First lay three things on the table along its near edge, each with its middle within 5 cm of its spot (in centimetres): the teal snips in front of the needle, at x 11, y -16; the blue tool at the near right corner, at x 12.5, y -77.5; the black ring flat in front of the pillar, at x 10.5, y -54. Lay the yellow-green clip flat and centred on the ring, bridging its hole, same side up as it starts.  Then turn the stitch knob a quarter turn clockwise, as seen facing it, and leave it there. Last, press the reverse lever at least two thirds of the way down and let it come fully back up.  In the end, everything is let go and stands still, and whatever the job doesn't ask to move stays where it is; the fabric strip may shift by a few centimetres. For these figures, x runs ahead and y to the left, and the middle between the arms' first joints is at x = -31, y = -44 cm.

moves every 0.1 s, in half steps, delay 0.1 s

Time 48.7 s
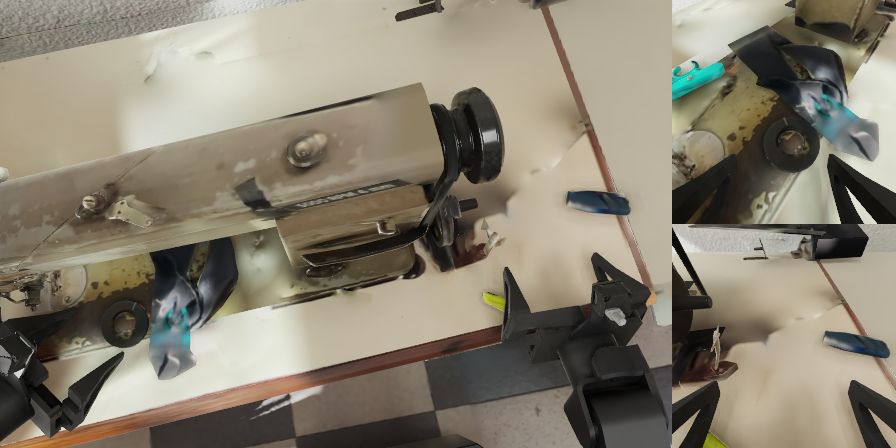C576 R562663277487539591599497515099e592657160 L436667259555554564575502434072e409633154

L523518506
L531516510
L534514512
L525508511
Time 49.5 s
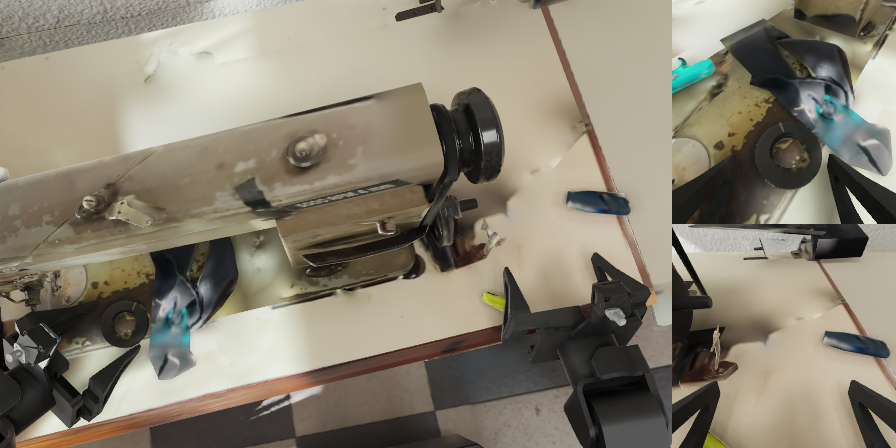C576 R562663277487539591599497515099e592657160 L440670261555554564575502434072e411635157

L522504514
L517504509
L515504505
L513502504
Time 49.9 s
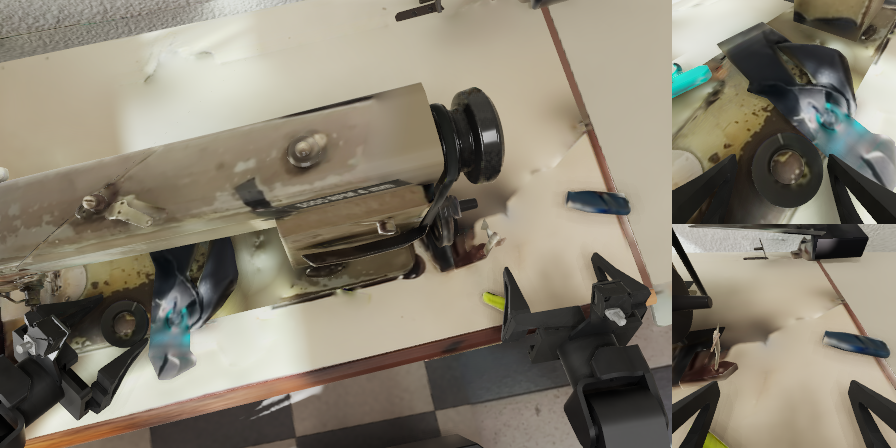C576 R562663277487539591599497515099e592657160 L441670263555554564575502434072e412636158

L514504503
L514504503
L514502503
L512502502
L506500501
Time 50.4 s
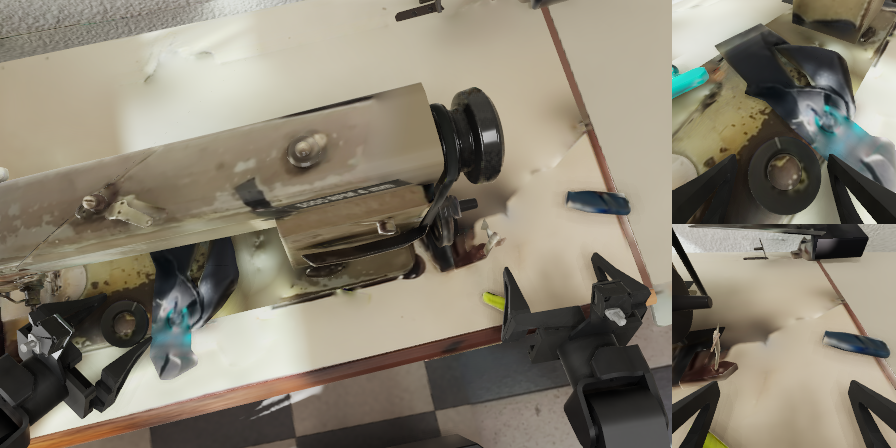C576 R562663277487539591599497515099e592657160 L442671263556553564575501434072e413636158

hold
hold
hold
L500502500498500500460
L500504500498500500460
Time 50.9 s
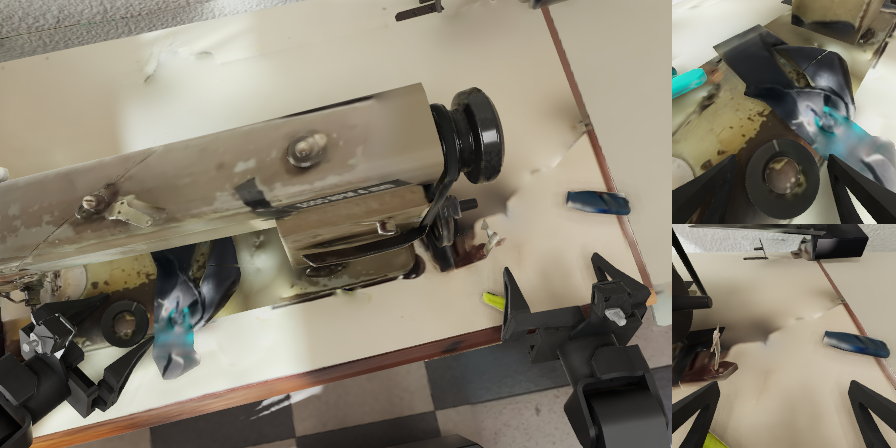C576 R562663277487539591599497515099e592657160 L443671263556553563575501433058e413637158

L498504502498500500460
L498500500500500500460
L498500500500498500460
L498500498500500500460
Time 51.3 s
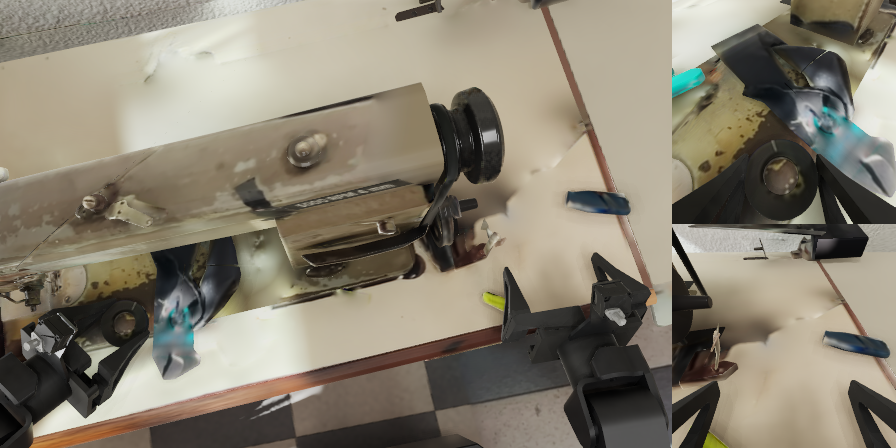C576 R562663277487539591599497515099e592657160 L443671263556553564575500434053e413637159

hold
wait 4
L503478486
L507458473500498498490
L522428459507496495490
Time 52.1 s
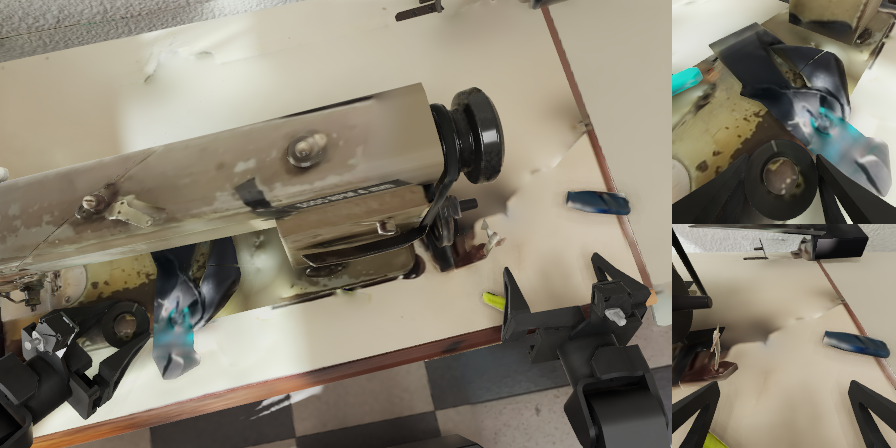C576 R562663277487539591599497515099e592657160 L445668261557553563575498434053e414637156

L525408454509494496490
L550404460511496496490
L572408470511498496490
L586438483509502496490
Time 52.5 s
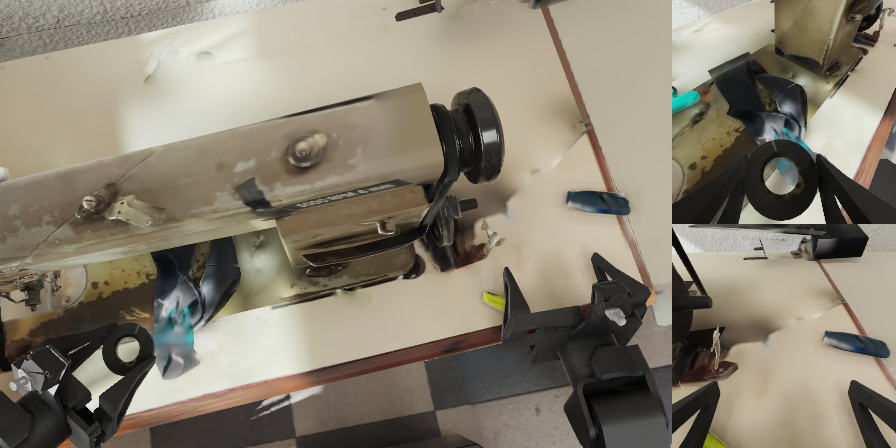C576 R562663277487539591599497515099e592657160 L452653254554551567579497439053e416640148

L592466496509504497490
L585486503
L557490498
L557492502
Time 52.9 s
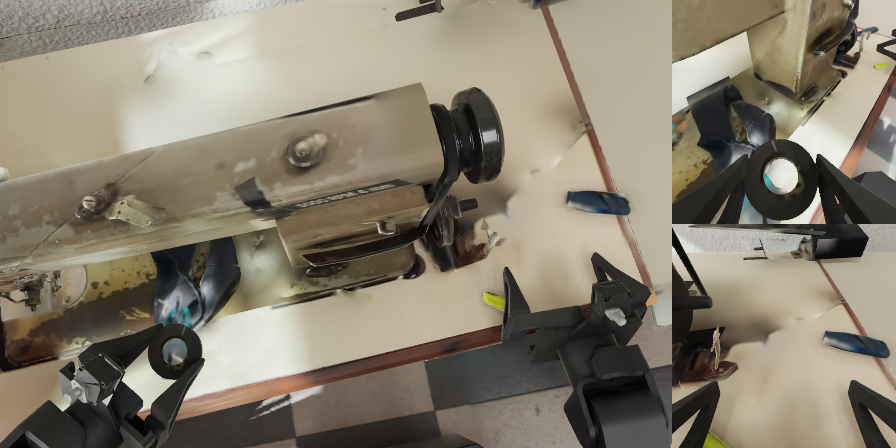C576 R562663277487539591599497515099e592657160 L467649254556547568578498437053e424645149

L559502509
L583500511500504498490
L564494506
L553496508
